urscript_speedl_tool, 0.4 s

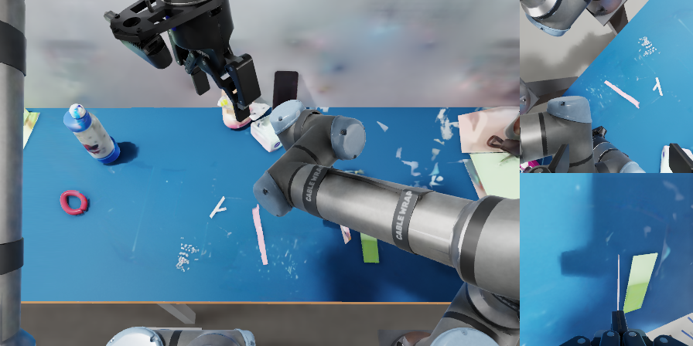R 188 837 341, 45 81 -38, 89 -46 8, 2. L -57 420 347, 12 98 -15, -68 19 71, 88. Camera 913, -1 87 49, 100 1 0

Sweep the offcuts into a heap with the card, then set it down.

speedl(in_tool([-0.022, 0.099, 0.080, 0.01, -0.01, 0.01]), a=5) # right
rq_move(254) # right
speedl(in_tool([0.000, 0.000, 0.000, 0.00, 0.00, 0.00]), a=5) # left
rq_move(0) # left
